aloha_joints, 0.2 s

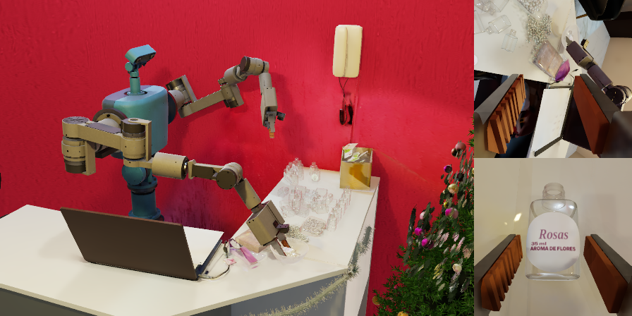R joints -4 80 -17 82 50 12, 708 -363 27, 59 -3 -80, -4 -100 0, 40. L joints -26 90 -40 -124 64 -67, 550 13 283, 33 -67 -67, 25 -62 75, 31. Camera 1028 -1679 821, -32 88 -34, 94 34 0
[-0.455, 1.575, -0.707, -2.171, 1.115, -1.162, 0.45, -0.066, 1.404, -0.288, 1.439, 0.876, 0.207, 0.59]

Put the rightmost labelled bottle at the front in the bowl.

[-0.455, 1.575, -0.707, -2.171, 1.115, -1.162, 0.46, -0.066, 1.404, -0.288, 1.439, 0.877, 0.207, 0.57]
